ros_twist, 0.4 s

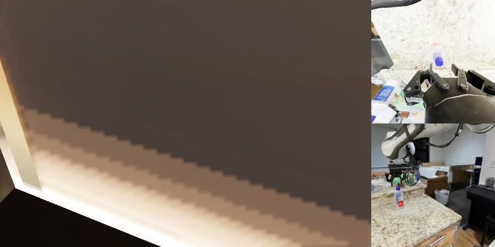R 694 265 200, 23 0 -97, 0 100 0, 65. Camera 129 945 849, 31 -68 -66, -91 -41 0

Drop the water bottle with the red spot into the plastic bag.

twist: {linear: {x: 0.002, y: -0.004, z: -0.034}, angular: {x: 0.00, y: 0.00, z: 0.00}}
gripper: {position: 0.065}
